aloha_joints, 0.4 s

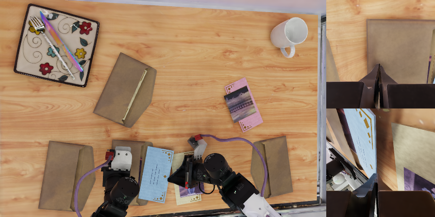R joints 41 102 47 1 -32 55, 200 19 32, 2 72 -69, -7 -69 -72, 1. L joints -29 74 30 -11 -15 -20, 253 198 28, 59 -5 -80, -7 -100 0, 0. Camera 448 204 857, -2 -18 -98, 1 -98 18
[-0.509, 1.295, 0.525, -0.197, -0.256, -0.354, 0.00, 0.715, 1.780, 0.812, 0.015, -0.556, 0.963, 0.02]

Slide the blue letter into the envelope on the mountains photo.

[-0.515, 1.309, 0.498, -0.189, -0.245, -0.368, 0.00, 0.712, 1.789, 0.823, 0.055, -0.556, 0.958, 0.00]
